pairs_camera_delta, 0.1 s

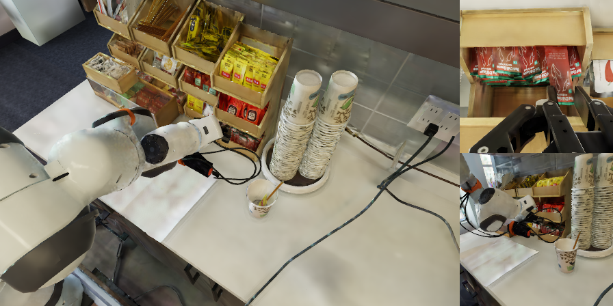R -22 -87 940, 43 -23 87, -84 -44 31, 26. Camera 836, 0 -57 -82

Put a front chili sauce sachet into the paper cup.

position x=-13 y=+9 z=-21 rotation rx=-1.5 ry=-0.6 rz=+1.0 grip=-1
